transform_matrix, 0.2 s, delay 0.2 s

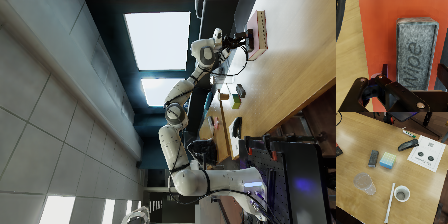R 797 82 71, 14 -1 -99, 7 100 0, 78. Camera 207 -832 514, 16 99 4, 0 4 -100
matrix: -0.987 0.067 0.144 0.797 0.066 0.998 -0.014 0.082 -0.144 -0.005 -0.990 0.071; gripper: 0.078

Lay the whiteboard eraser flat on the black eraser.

matrix: -0.986 -0.075 0.147 0.780 -0.074 0.997 0.010 0.101 -0.148 -0.001 -0.989 0.116; gripper: 0.088
